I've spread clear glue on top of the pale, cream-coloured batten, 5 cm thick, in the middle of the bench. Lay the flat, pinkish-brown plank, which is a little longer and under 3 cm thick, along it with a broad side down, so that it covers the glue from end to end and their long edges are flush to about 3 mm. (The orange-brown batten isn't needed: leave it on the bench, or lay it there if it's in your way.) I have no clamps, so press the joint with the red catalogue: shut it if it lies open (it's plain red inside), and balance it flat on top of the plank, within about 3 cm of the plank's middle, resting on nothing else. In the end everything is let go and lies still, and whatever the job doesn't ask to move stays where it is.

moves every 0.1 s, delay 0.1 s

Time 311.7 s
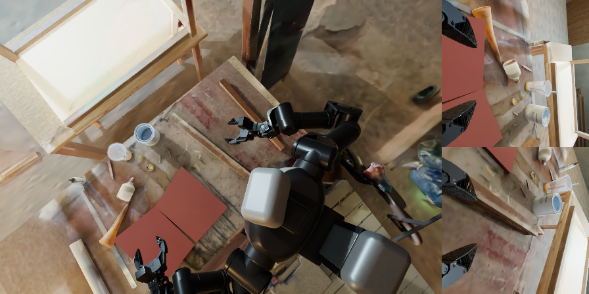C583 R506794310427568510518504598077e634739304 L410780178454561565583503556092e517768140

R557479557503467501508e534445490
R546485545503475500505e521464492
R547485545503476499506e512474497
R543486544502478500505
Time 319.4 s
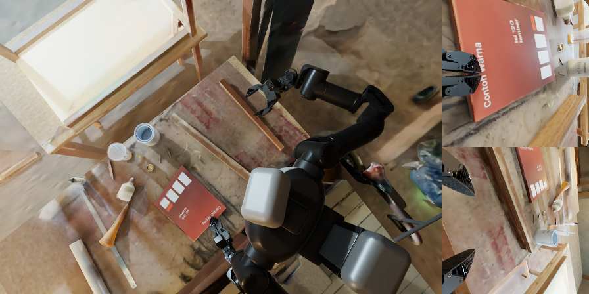C583 R532783335429564471462500592091e645717305 L485828193458565564583499555000e566727118

L484464515499503501507e482487478
L476470536495509500516
L468481548492512499511
L458484564493515501526
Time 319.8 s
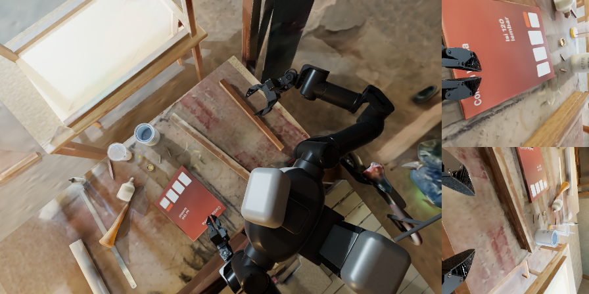C583 R532783335429564471462500592091e645717305 L481822199466572560587500550011e556729114

L456489568492516500520
L456491571491517500531
L455490572492517500522
L457494571490517499531
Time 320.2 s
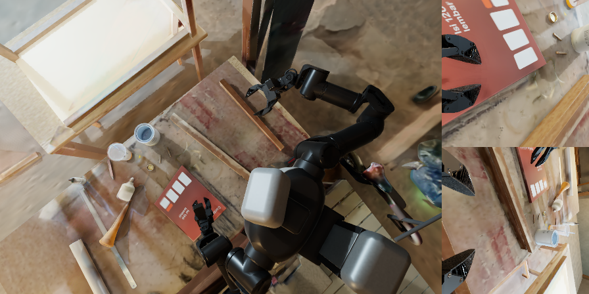C583 R532783335429564471462500592091e645717305 L468822222481582553595502531041e523755124

L456495570489517499522
L455495572489518498531
L454497571488518498522e404477585
L460503558490514499523
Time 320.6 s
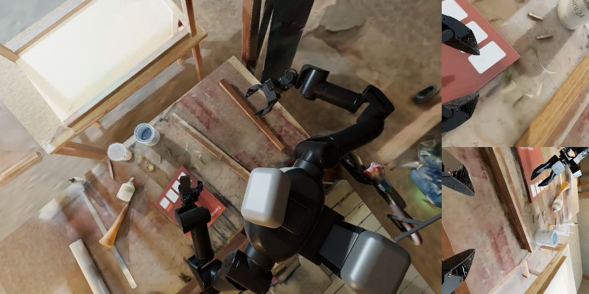C583 R532783335429564471462500592091e645717305 L455824246496590543600500510074e486762150

L469509543492511500514
L485514522496506500508
L494513510
L500507504
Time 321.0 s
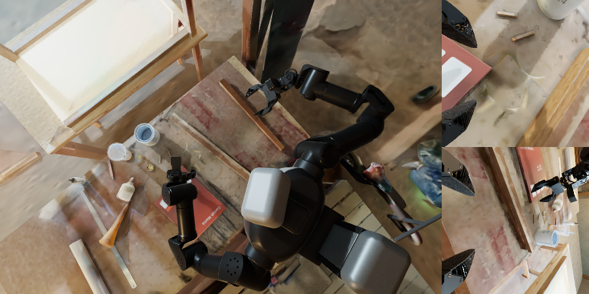C583 R532783335429564471462500592091e645717305 L445828260501594534600499498092e470755169

L501501503
L501497504
L500497504
L500497504
L500497504
L500498503
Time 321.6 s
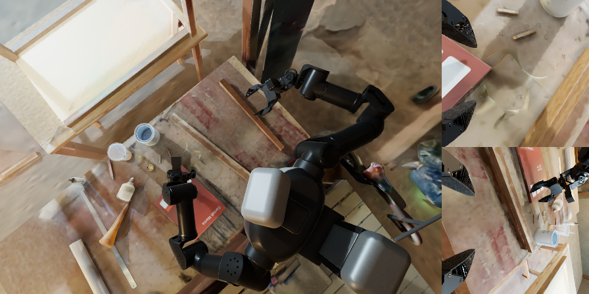C583 R532783335429564471462500592091e645717305 L445829260501594534600499498093e470755170

L500498502
hold
hold
hold
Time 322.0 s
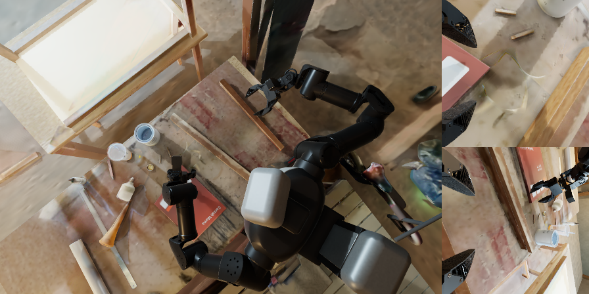C583 R532783335429564471462500592091e645717305 L445829261501594534600500497093e470755170

hold
L500512500
L500524499
L502526493
L503519490
L503509478
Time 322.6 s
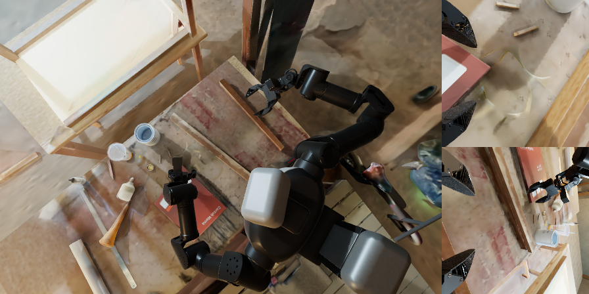C583 R532783335429564471462500592091e645717305 L445836260501594535600500497093e472757168

L504505466
L506503459
L505505470
L505505469
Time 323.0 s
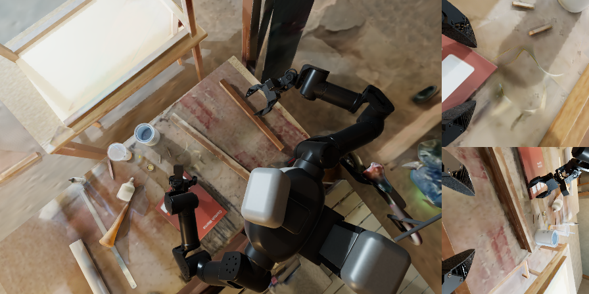C583 R532783335429564471462500592091e645717305 L446836251501593536600500497093e474757158

L507505462
L507505456
L507506456
L509506456
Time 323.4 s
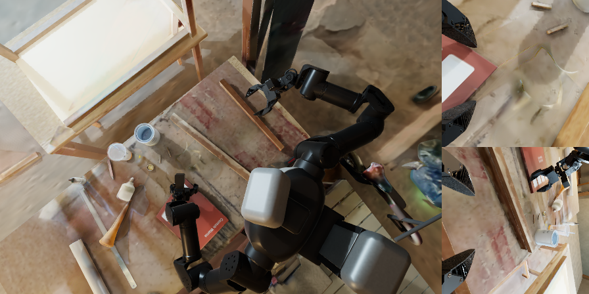C583 R532783335429564471462500592091e645717305 L448836239501593536600500497093e476755147

L507506464
L508506463497499499500
L509505460
L507505464
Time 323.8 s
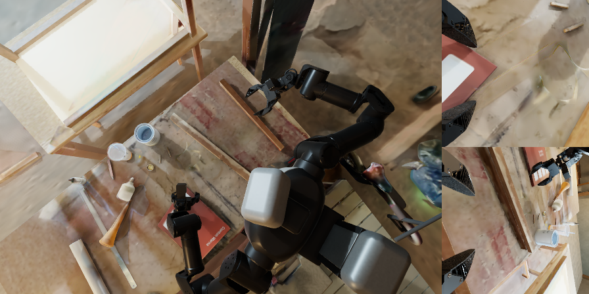C583 R532783335429564471462500592091e645717305 L450836227501593536600500497093e479751136

L507505464
L509505461
L508505464
L507505463
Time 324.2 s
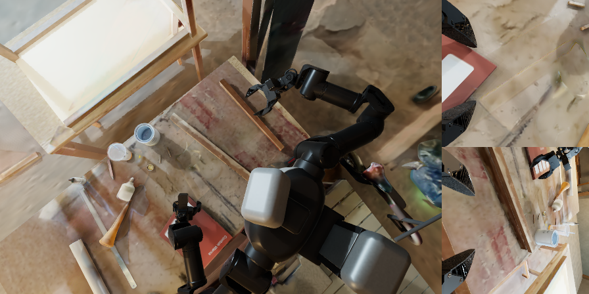C583 R532783335429564471462500592091e645717305 L452836216501593536600500497093e483745125

L508505459
L508505463497500499500
L508505463497500500500
L509505460e512476478
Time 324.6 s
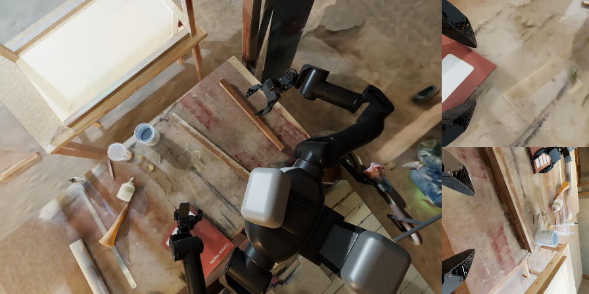C583 R532783335429564471462500592091e645717305 L454836205501593537600500497093e486737116

L508506463497500499500e510480483
L509506462497499499500
L510506457497499499500
L509506461496500498500
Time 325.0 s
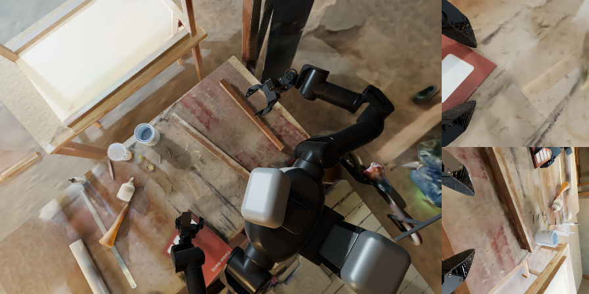C583 R532783335429564471462500592091e645717305 L456836194500593537600501497093e489729110

L507506470496500498500
L505506476497499499500
L504505497
L504504515
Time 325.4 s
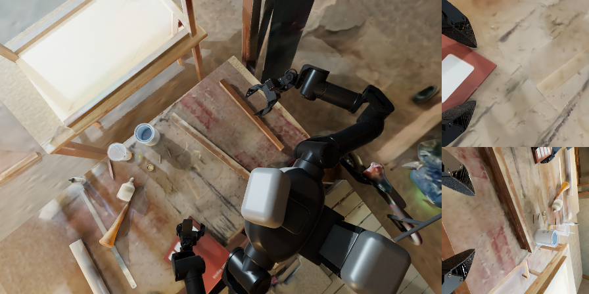C583 R532783335429564471462500592091e645717305 L457836187500593536600501497093e489723107

L504502525
L503499521
L501478510
L501459503
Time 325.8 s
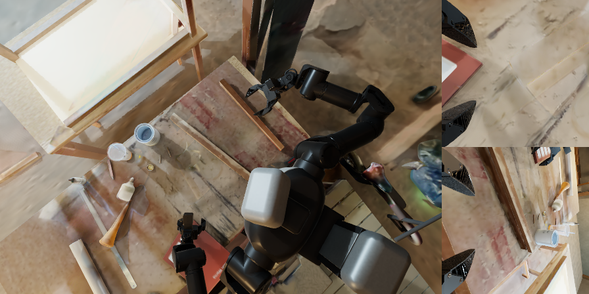C583 R532783335429564471462500592091e645717305 L459835193501594534600499498093e488728109

L496467503e500487494
L496488501e504499498
L502501499
hold
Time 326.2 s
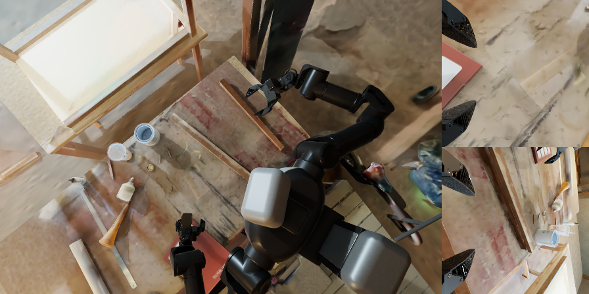C583 R532783335429564471462500592091e645717305 L458826194501594534600500497093e488723108

hold
L504496494
L506491490
L512483478500501502500
L517476467500502505500
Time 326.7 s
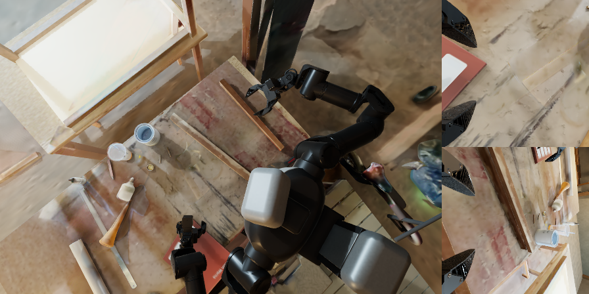C583 R532783335429564471462500592091e645717305 L460823191500594534600501497093e493720105

L527478452500504512500
L531481443501506519500
L541488434500507521500
L541491430498508523500
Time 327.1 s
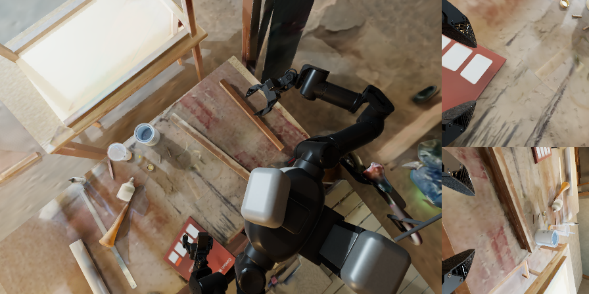C583 R532783335429564471462500592091e645717305 L467814174482590539596525488093e522706097

L543494428498508523500
L543495429499508523500e551459523
L543496428499507523500e540480520
L540495430499507524500
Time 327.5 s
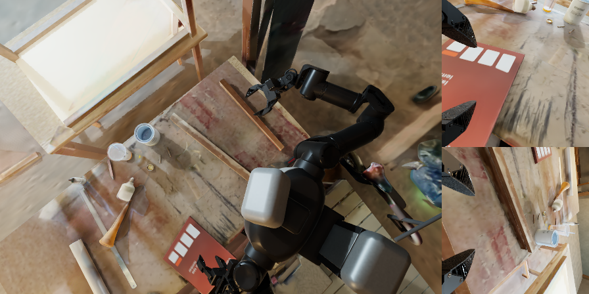C583 R532783335429564471462500592091e645717305 L480809149455577545577559476093e547685102

L538496434499507524500
L536497436500508523500
L528513450500506518500
L521528460500504513500
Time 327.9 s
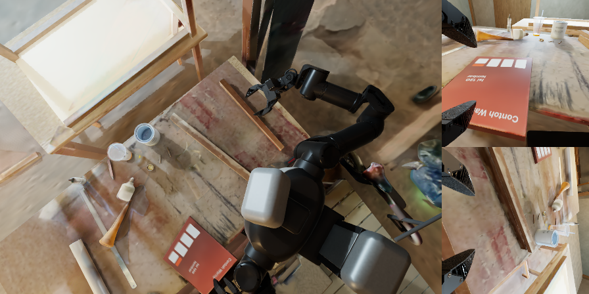C583 R532783335429564471462500592091e645717305 L493806124437557553548582469093e555690105

L510541482501502508500
L504550491
L499539501
L499526501
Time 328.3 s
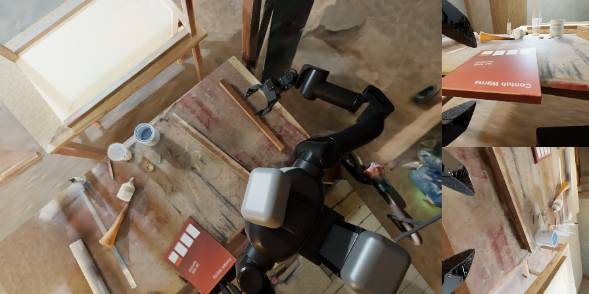C583 R532783335429564471462500592091e645717305 L497821116433550555539586468093e554707104

L500512501
L500504501
hold
hold
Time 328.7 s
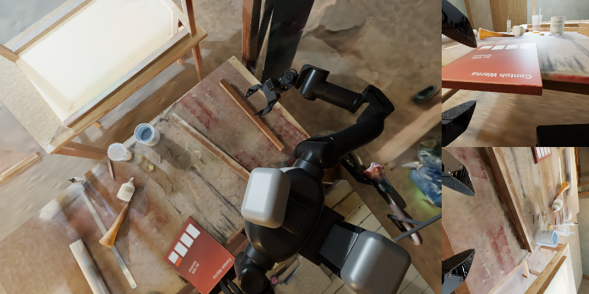C583 R532783335429564471462500592091e645717305 L497826116433550555539587469093e552713104

L495505504
L490509508
L481514515
L476517519
L472517522
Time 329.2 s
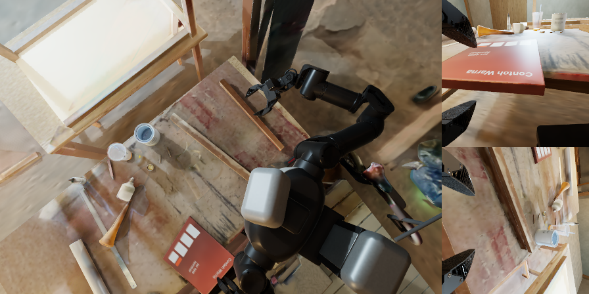C583 R532783335429564471462500592091e645717305 L492830120433551554540586468093e551716104

L472517522
L473517523
L473516523
L482497515502501502495
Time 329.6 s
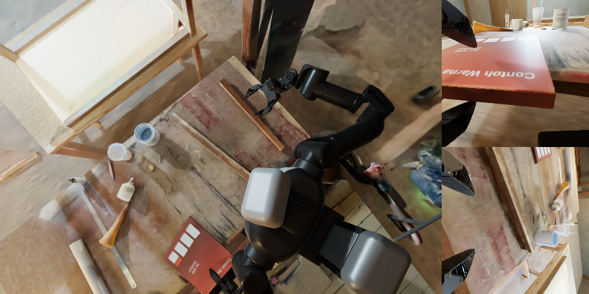C583 R532783335429564471462500592091e645717305 L482837128433551554539586468093e549722105

L490479508503501504495
L499467500504500505485
L502461498505500507487
L503458497506500508464
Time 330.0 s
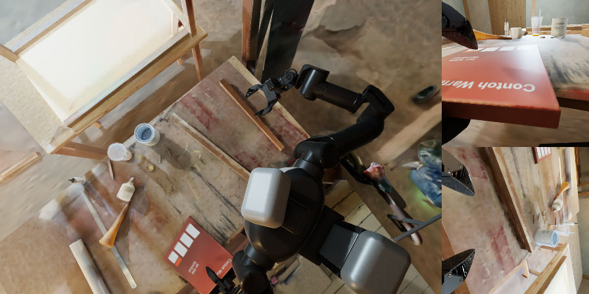C583 R532783335429564471462500592091e645717305 L480829131431545557535589472085e549720105

L502458497507500509469
L501466498506500508460
L499474500505500507469
L498485500503500504460
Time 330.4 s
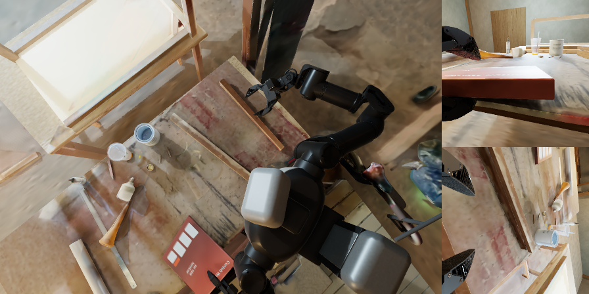C583 R532783335429564471462500592091e645717305 L481815129427533560525594479046e552715104

L498493501502500502460
L497496502501500501471
L497496502501500502478
L497496502501500502478
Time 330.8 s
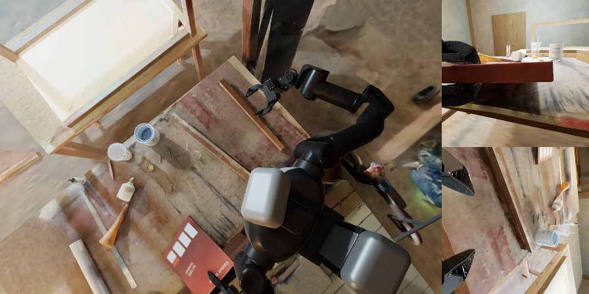C583 R532783335429564471462500592091e645717305 L481814129427531560524595480023e552714104

L497496502501500501478
L497497501
L497497501
L498498501
L499498501
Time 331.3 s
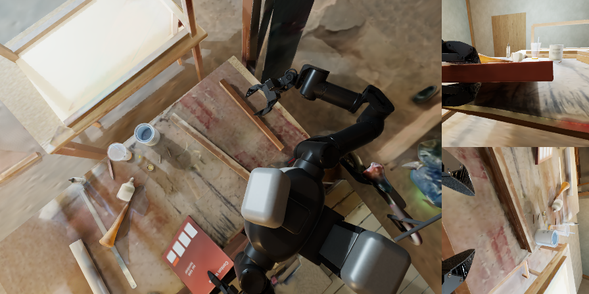C583 R532783335429564471462500592091e645717305 L481813129426530561524595481023e552714104

hold
hold
hold
L498495501
L496491503
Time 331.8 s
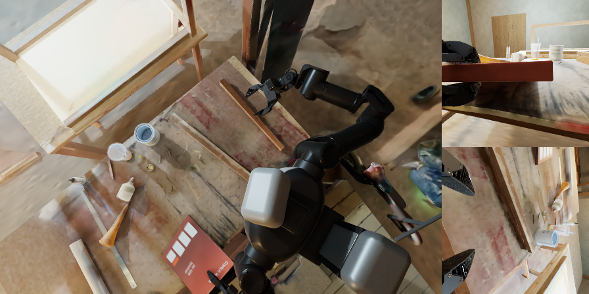C583 R532783335429564471462500592091e645717305 L481813130426530561523595481023e553713104

L490481508501501502490
L485472513502501503490
L476469526505503506490
L471470537507505508490
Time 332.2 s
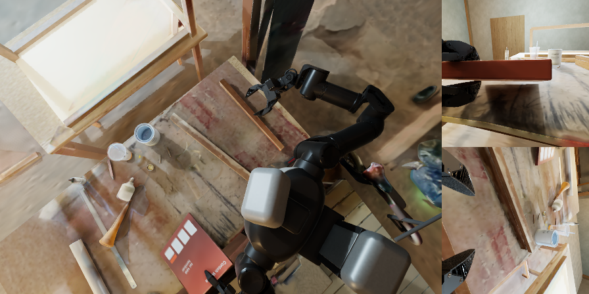C583 R532783335429564471462500592091e645717305 L477806134427528562521596482024e553710103

L472477540508506509490
L474481536508505509490
L482488525506503507490
L489491518504502504490
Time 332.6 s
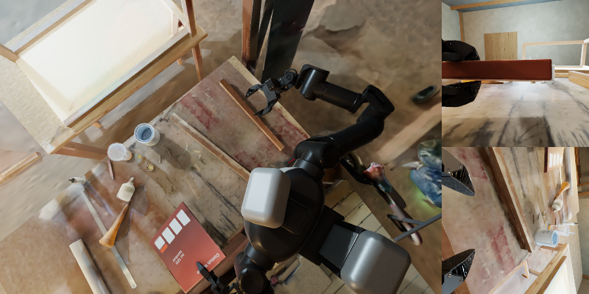C583 R532783335429564471462500592091e645717305 L468798147429515569511599490024e550712103

L495495509502501502490
L497497504
L498497502
L498497502
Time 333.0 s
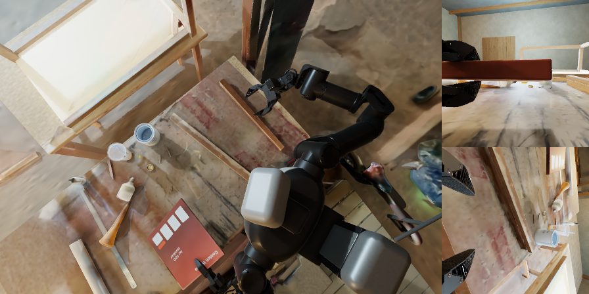C583 R532783335429564471462500592091e645717305 L466797150430512571509599491024e550714103

L498497502
L498497502
L498498501
L499498501
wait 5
L500500505
L500501510501502500490
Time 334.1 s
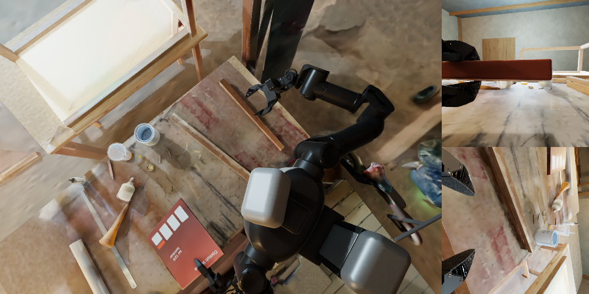C583 R532783335429564471462500592091e645717305 L466796151430511571508599492024e549714103

L499502524501506500490
L499503534501508501490
L498502550502511501490
L497502560503514501490
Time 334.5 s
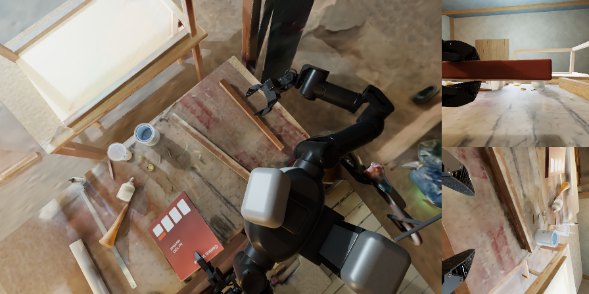C583 R532783335429564471462500592091e645717305 L466797161436510576507600493024e547717103

L498502571504517501490
L497502576504518502490
L499502578504518502490
L500500579505517502490
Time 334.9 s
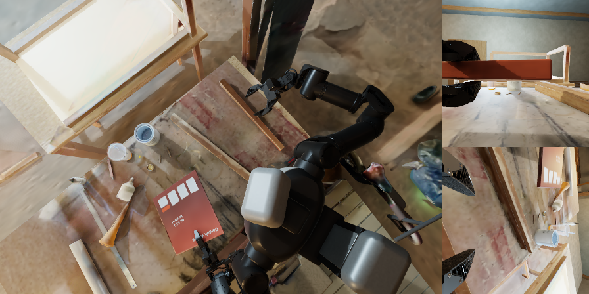C583 R532783335429564471462500592091e645717305 L465798188454505588504600496024e537727103

L504500578505517501490
L507500578504517501490
L511502576503517502490
L513502576504516502490
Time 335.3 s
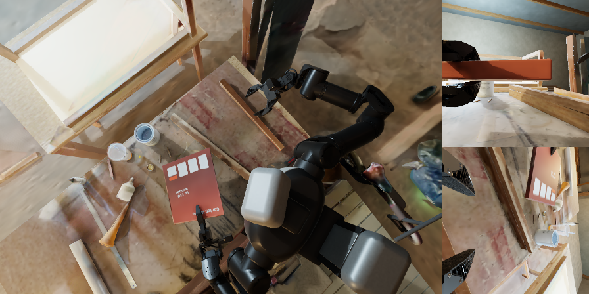C583 R532783335429564471462500592091e645717305 L468799218475500597502600501024e525741109

L516501575504515501490
L517502575504514501490
L520503569503511501490
L521504564502507501490
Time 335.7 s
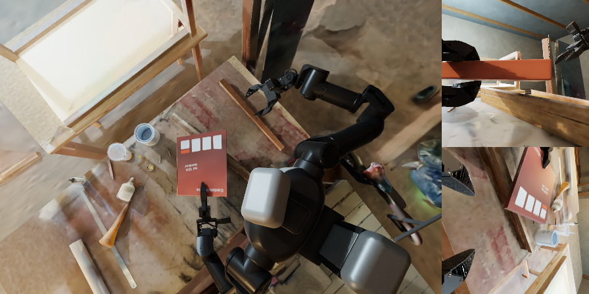C583 R532783335429564471462500592091e645717305 L476801246495495600501600505024e516756122

L519504551502504500490
L518504542
L511503528
L508502519
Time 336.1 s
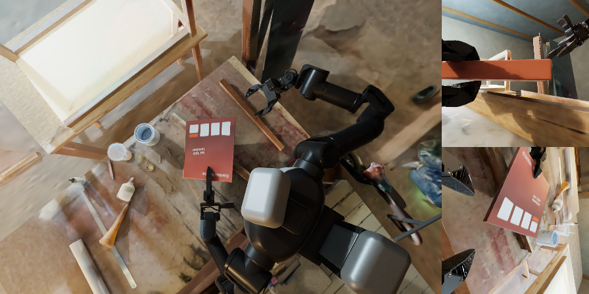C583 R532783335429564471462500592091e645717305 L483803264500494600500600506024e515765134

L504500510
L502499505
L501498503e496499499
L501498503
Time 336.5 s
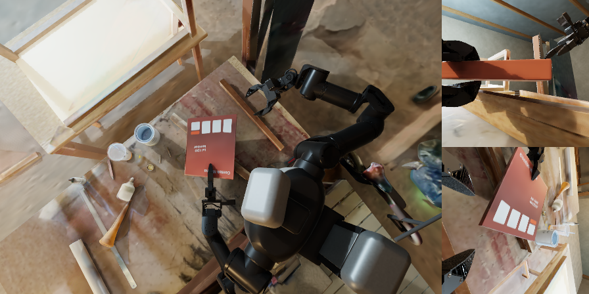C583 R532783335429564471462500592091e645717305 L484804267500494600500600506024e516766137

L502498503
L502498503
L501498503
L501498502
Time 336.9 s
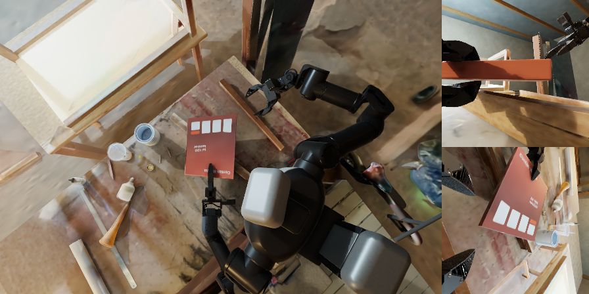C583 R532783335429564471462500592091e645717305 L485804267500493600500600507024e515766137

L500499501
hold
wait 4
L500507500
L499514500
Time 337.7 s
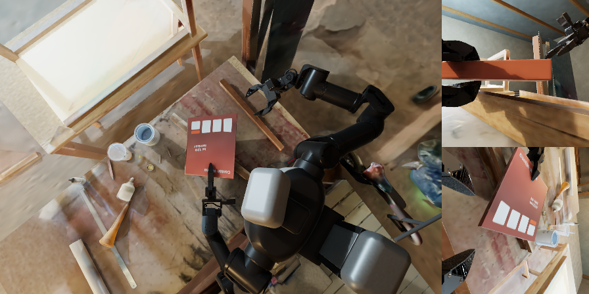C583 R532783335429564471462500592091e645717305 L485804268501493600501600507024e515766137

L499521500
L500523500500500501490
L500518501
L500514501
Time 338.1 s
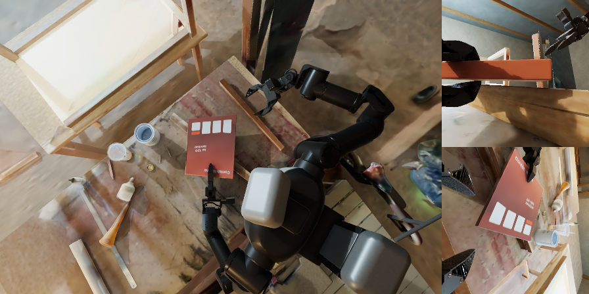C583 R532783335429564471462500592091e645717305 L484811267501493600500600507024e514767140

L500507500500500500529
L501503500500500500529
L501503500499500500525
L503515497495500500510
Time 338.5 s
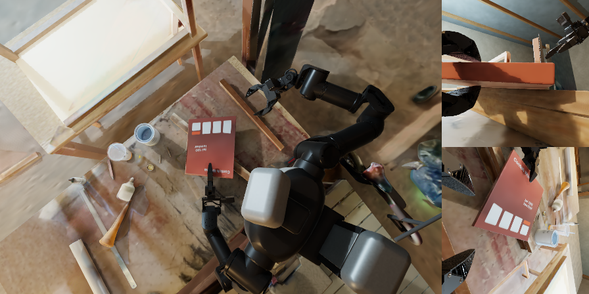C583 R532783335429564471462500592091e645717305 L484809269500488599500599512046e513768142

L503516496495501500500
L503515495496501500500
L502514496496500500500
L502509497
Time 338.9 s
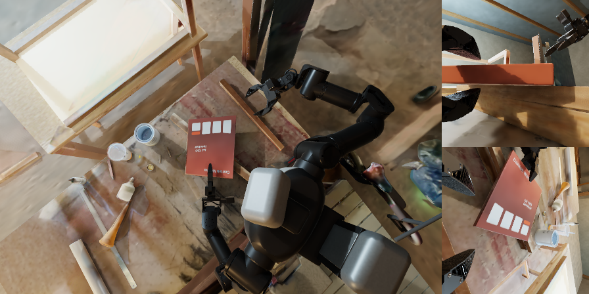C583 R532783335429564471462500592091e645717305 L484811268501490600499600510052e513768142

L502505498
L500502499
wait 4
L500501494
L501501487
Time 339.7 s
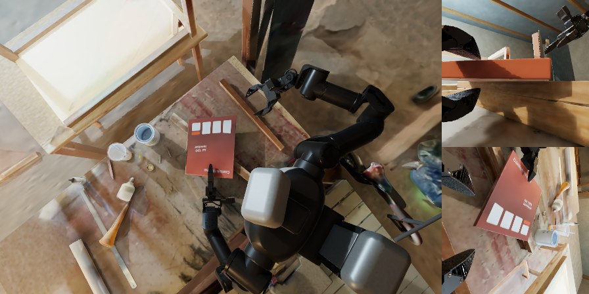C583 R532783335429564471462500592091e645717305 L484813267500492600499600508052e514768141

L501500473
L501499463499500499500
L501500456495500499500
L502499456493501500500
